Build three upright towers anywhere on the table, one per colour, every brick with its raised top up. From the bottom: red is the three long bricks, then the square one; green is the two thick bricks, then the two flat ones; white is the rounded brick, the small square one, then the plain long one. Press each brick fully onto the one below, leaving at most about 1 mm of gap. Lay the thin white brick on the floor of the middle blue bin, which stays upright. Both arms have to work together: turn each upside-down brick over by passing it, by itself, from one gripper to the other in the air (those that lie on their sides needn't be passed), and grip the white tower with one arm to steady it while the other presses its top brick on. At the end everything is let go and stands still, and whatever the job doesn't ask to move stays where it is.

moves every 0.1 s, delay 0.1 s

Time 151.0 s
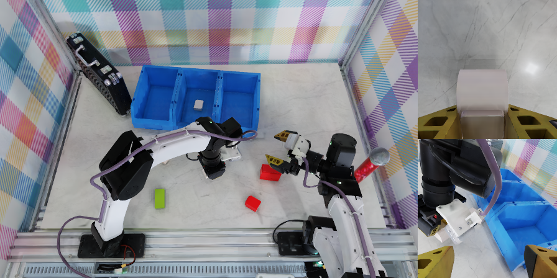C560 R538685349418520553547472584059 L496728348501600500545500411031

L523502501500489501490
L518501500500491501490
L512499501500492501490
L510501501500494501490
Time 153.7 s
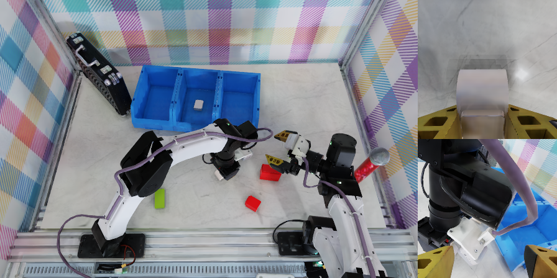C560 R538685349418520553547472584059 L505733349499600499558500418031

L501508501500501501490
L501507501
L502506501
L502503502
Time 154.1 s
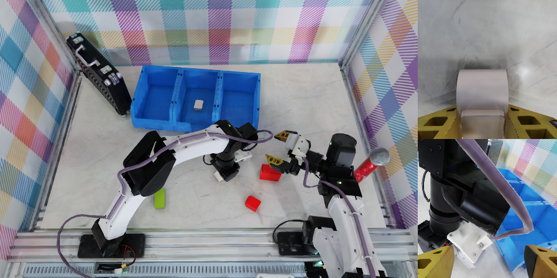C560 R538685349418520553547472584059 L505736349497600498558500418031

L502501502
L502501503
L502501502
L502500502
L502500502
L502500502
L502500502
L502500502
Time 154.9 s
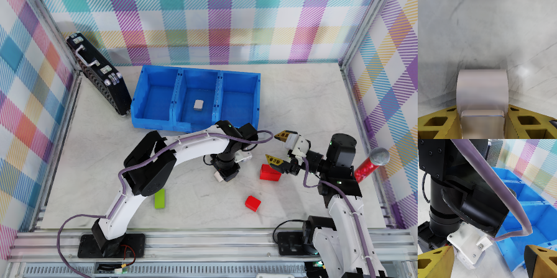C560 R538685349418520553547472584059 L505736349498600498558500418031

hold
hold
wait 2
L500500500500501500528
L500500500500501500528
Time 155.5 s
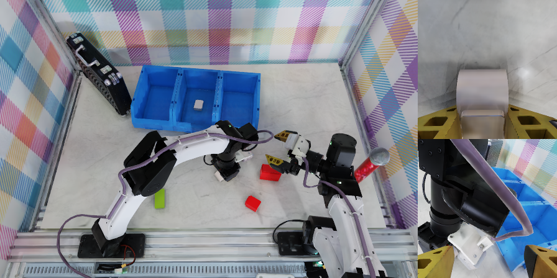C560 R538685349418520553547472584059 L506736349498600498557500418033

L500500500500501500525
hold
hold
hold
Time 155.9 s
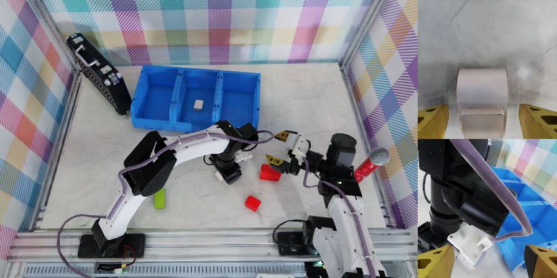C560 R538685349418520553547472584059 L506736349498600499557500418059

hold
L500493500
L500486500
L497473501500499500500
L492461500
R495500501502497501500 L478458500499496502500
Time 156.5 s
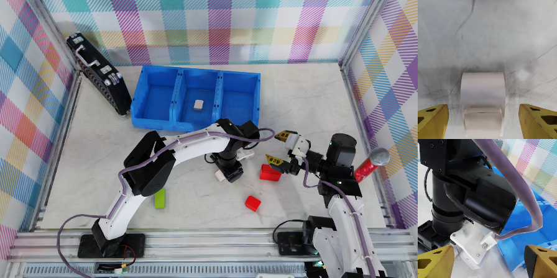C560 R538685349418520553547472584059 L507732350500600500557500418059

R489501501503494502500 L465456503499494502500
R487501502504493502500 L461458504499493501500
R484503502504491503500 L452466507499490501500
R481506502504489503500 L445477507499489502500
